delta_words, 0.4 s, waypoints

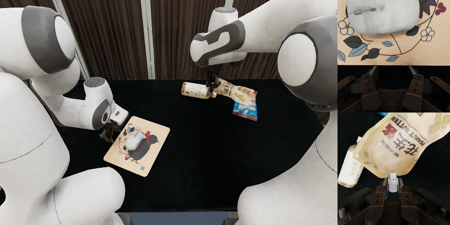R 176 626 661, 0 100 0, 21 0 -98, 18. L -254 808 531, 0 100 0, -39 0 -92, 52. Camera 825, 0 77 64, 100 0 0

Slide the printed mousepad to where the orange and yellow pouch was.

R left 9 up 32 away 37 ccw 11 close 18 L right 33 near 18 ccw 3 open 1
